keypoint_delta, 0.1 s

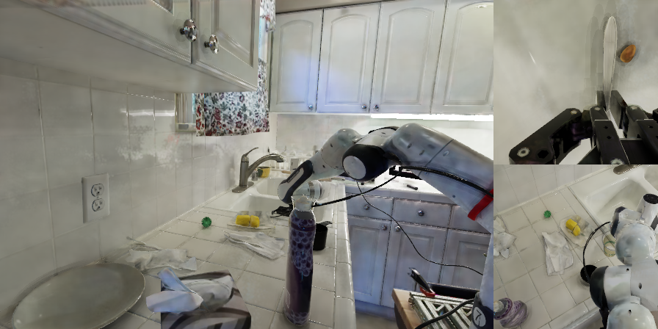R 261 532 1128, 5 100 1, -75 3 66, 7. Camera 575, 1 16 99, 100 -3 0

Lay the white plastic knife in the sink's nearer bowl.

R503517506482501502493500493
